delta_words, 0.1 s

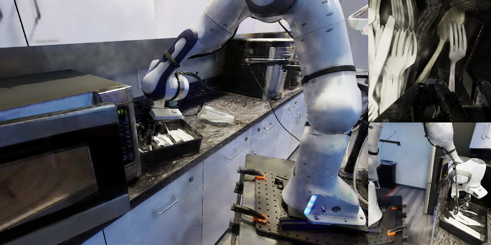R -168 444 784, -24 96 -11, -71 -25 -66, 30. Camera 497, 0 41 91, 100 1 0

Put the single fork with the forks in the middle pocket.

R left 17 down 14 away 3 tipaway 1 cw 1 tipleft 1 open 1
